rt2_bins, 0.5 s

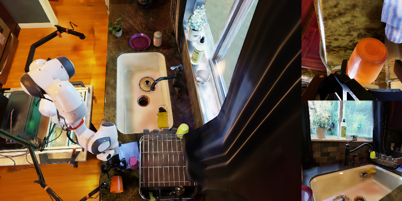R 337 -419 63, 5 -66 -75, 98 19 -10, 76. Camera 522 -549 1284, 3 45 -89, 100 -3 2

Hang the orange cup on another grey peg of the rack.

0 129 122 119 128 128 128 39
